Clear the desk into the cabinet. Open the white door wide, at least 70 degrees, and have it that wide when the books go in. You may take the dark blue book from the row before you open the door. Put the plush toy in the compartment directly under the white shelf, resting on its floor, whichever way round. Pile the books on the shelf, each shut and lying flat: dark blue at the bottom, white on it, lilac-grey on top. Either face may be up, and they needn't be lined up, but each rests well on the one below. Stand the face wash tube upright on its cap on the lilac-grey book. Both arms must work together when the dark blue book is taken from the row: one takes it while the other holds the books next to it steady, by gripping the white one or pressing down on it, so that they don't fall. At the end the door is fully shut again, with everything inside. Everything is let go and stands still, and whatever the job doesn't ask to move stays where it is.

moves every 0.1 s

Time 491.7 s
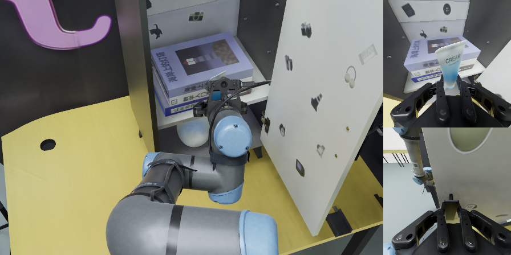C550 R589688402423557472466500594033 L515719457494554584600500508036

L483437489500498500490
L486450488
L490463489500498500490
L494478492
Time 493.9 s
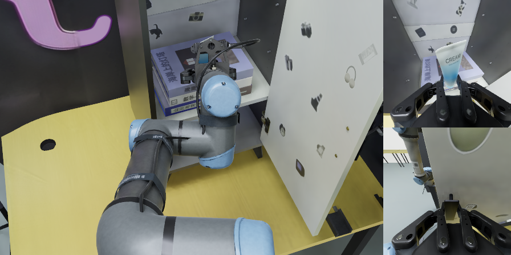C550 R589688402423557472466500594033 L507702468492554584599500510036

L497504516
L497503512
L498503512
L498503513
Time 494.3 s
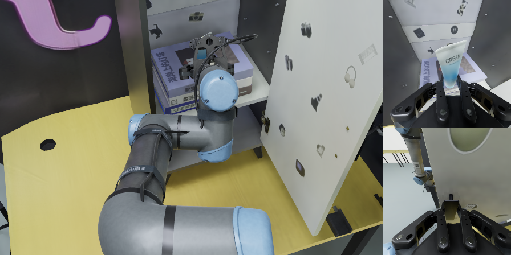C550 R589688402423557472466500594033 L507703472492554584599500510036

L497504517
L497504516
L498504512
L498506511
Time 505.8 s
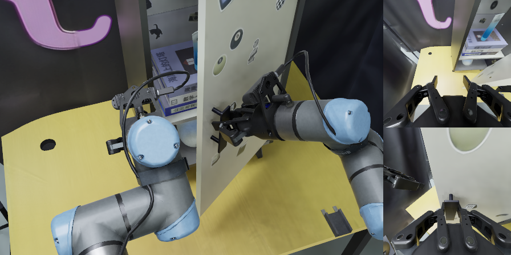C550 R513688411435557550561500579033 L470692402481577561595500530070

R486500509500506500490 L490500495
R486500509500506500490 L490500495
R486500509500506500490 L490501494499500500500
R487500509500505500490 L490501495
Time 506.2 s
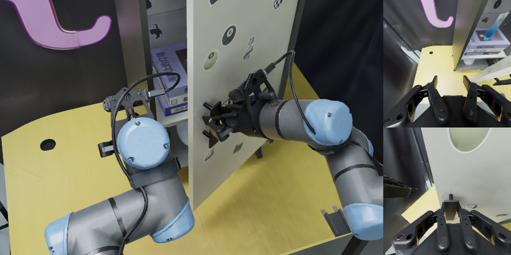C550 R508688415439557555567500574033 L466692400481577560595500530070

R487500509499505500490 L491500495498499500500
R487500510499506500490 L491499496
R487500511500506500490 L491499496
R487500511500506500490 L490499496
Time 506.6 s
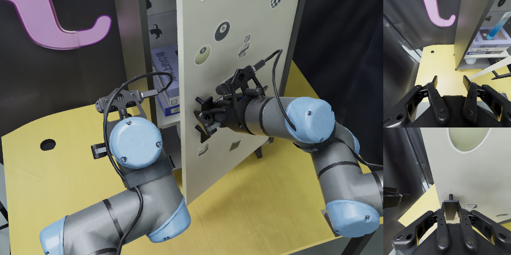C550 R504688419443557559572500569033 L463692399480578559595500531070

R488500511500506500490 L491500495499500499500
R488500511500506500490 L491501495
R488500510500506500490 L492500495
R488500511500506500490 L492499496
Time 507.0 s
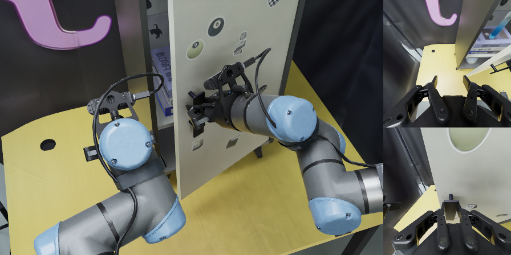C550 R500688423448557563577500563033 L460692397481579559595500531070

R489500512500506499490 L493500496499499500500
R489500512500506500490 L492501496
R489500512500506500490 L493500496
R489500512500506500490 L492500496
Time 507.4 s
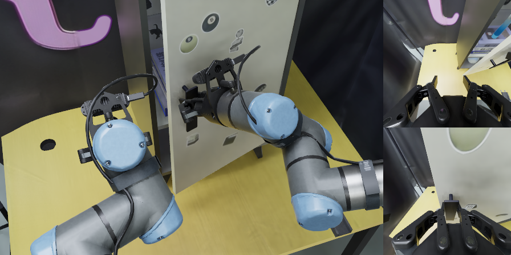C550 R496688427453557567582500557033 L457692396480579558595500532070

R489500513500506500490 L493500496499500499500
R491500510500504500490 L494500497
R492500510500504500490 L494499497
R492500511499505500490 L494500498
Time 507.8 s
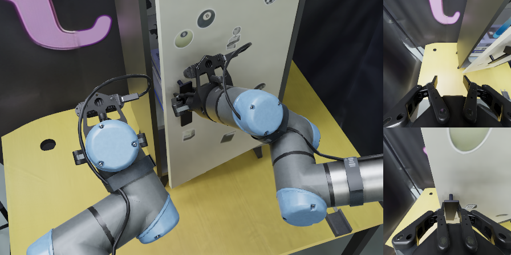C550 R493688432457557570585500552033 L455692394481580557595500532070

R490500513500506500490 L493500497499499500500
R490500514500506500490 L494500497
R490500514500506500490 L494500497
R494500509500504500490 L496499498
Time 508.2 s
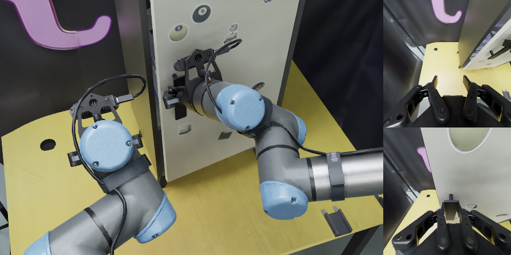C550 R490688437463557573589500546033 L453692394481581556594500533070

R494500509500504500490 L497499498
R494500510500504500490 L497499498
R491500514500506500490 L495499498
R494500510500504500490 L497500499
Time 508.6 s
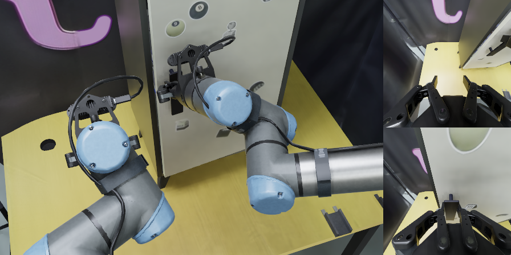C550 R488688441467557575591500541033 L452692393481581556594500533070

R494500510500504500490 L497500499
R495500509500504500490 L497500499
R495500510500504500490 L496500498499500500500
R496500507500503500490 L497500498
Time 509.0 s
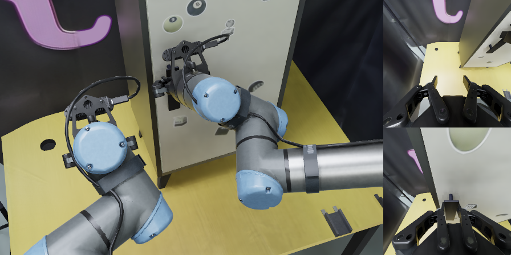C550 R487688444470557577593500536033 L451692392481581556594500533070

R497500506 L497500498
R497500505500502500490 L497500498
R498500503 L497500499
L497500499
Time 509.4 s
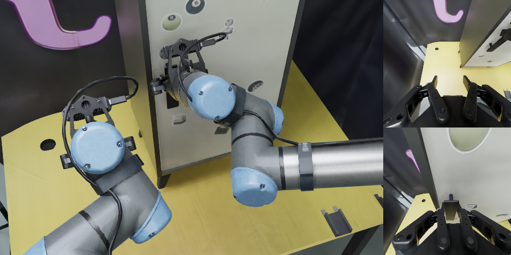C550 R486688445472557577594500534033 L450692392480581555594500533070

R500500501500500500529 L497500499
R500500500500500500529 L497500498499499499500
R500500500500500500529 L497500498
R500500500500500500522 L496499498
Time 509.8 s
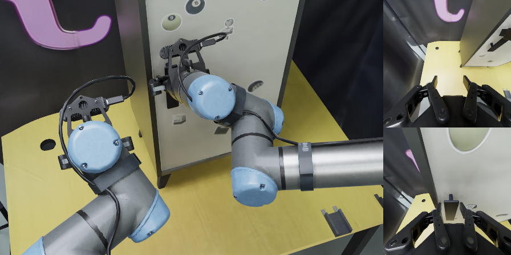C550 R486688445472557577594500534057 L449692391481582554594500534070

R500500500500500500510 L496500499
L497500499
R502498495 L497499499
R504496490 L497499498
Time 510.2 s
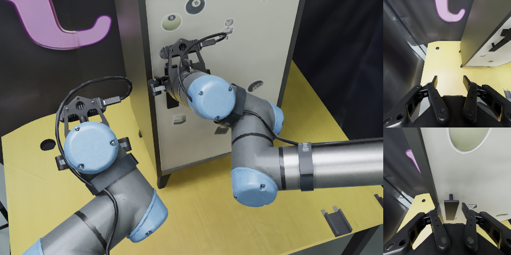C550 R486687445472557577594500534062 L447692391481582554594500534070

R506495486 L497500498
R506495487 L497499498
R505495489 L497500499
R505496490 L498500499
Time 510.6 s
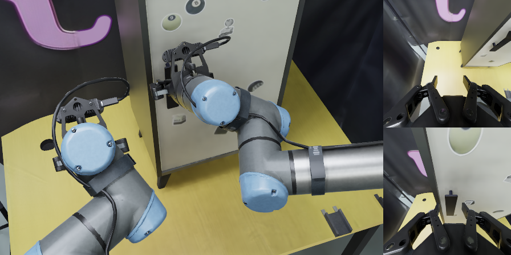C550 R487686440472557577594500534062 L446692390481582554594500534070

R505496491 L498500499
R504498494
R504494494 L496496498
R504491492 L493492498
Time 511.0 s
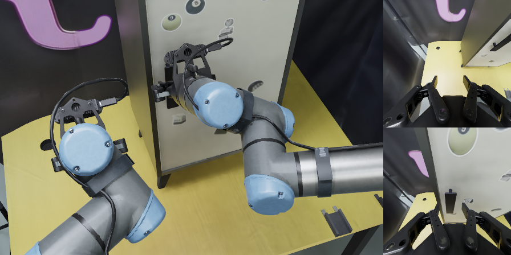C550 R489684438472557577594500534062 L446692390481582554594500534070

R505487489 L490488497
R504486489 L490488497
R504486490 L491488497
R503490493 L494492498
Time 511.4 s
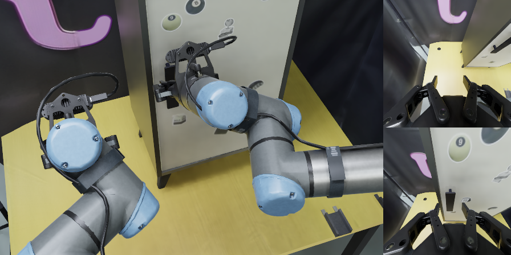C550 R490680434472557577594500534062 L442688389481582554594500534070

R502495497 L497496499
hold
hold
hold
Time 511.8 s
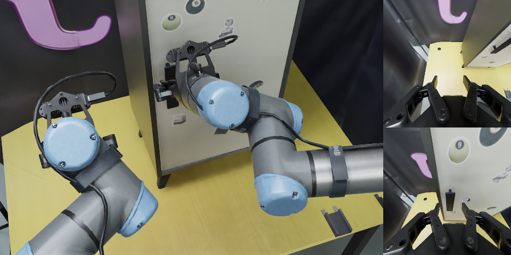C550 R490679433472557577594500534062 L442687389481582554594500534070

hold
hold
hold
hold
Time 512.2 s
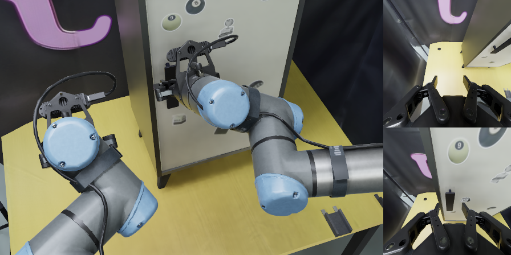C550 R490679433472557577594500534062 L442687389481582554594500534070

hold
hold
hold
hold
